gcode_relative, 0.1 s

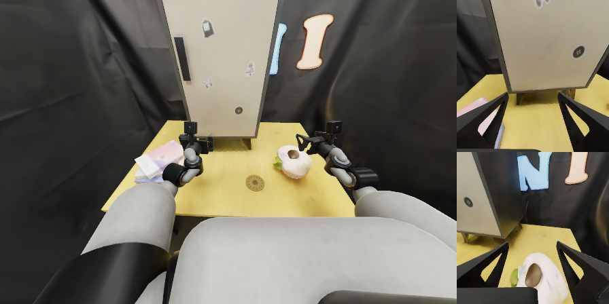R 521 -288 251, 98 20 -8, 20 -98 0, 89. L 523 186 251, 99 -10 -8, -11 -99 0, 89. Base. Camera 63 61 597, 71 1 -70, 0 -100 -1

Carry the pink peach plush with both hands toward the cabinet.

M100 (base) 4.9 -1.2 0.0
